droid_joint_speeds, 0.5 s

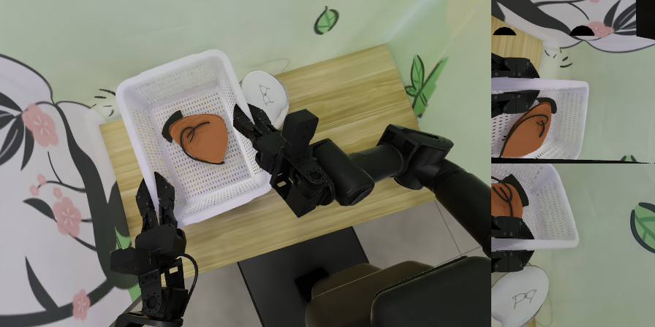R joints -42 -15 60 -124 -79 13 -90, 470 74 257, 86 19 -47, 1 -94 -35, 15. L joints 38 31 50 -157 79 50 23, 395 317 255, 92 -7 -38, -3 -99 11, 20. Camera 284 142 839, 12 -5 -99, -38 -93 0

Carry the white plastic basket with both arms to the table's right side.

[0.96, 0.18, -0.95, -0.67, 0.26, 0.96, -0.01, 1.00, -0.41, 0.28, -0.72, -0.11, 0.12, -0.01, 0.51, 1.00]
